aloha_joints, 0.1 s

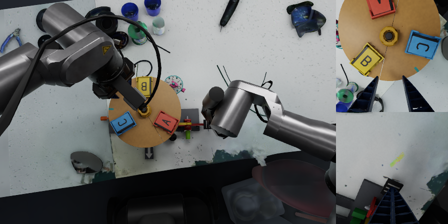R joints -51 -60 67 -102 -64 71 31, 318 -211 54, 0 1 -100, -90 -43 0, 0. L joints -100 35 -94 -65 -66 -71 3, 434 56 197, -11 -10 -99, -66 75 -1, 47. Camera 241 -57 859, 17 -2 -99, -11 -99 0
[-1.737, 0.613, -1.649, -1.131, -1.146, -1.237, 0.051, 0.46, -0.882, -1.043, 1.162, -1.779, -1.110, 1.244, 0.548, 0.00]

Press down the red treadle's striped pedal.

[-1.737, 0.613, -1.649, -1.131, -1.146, -1.237, 0.051, 0.46, -0.903, -1.064, 1.146, -1.823, -1.130, 1.276, 0.567, 0.00]
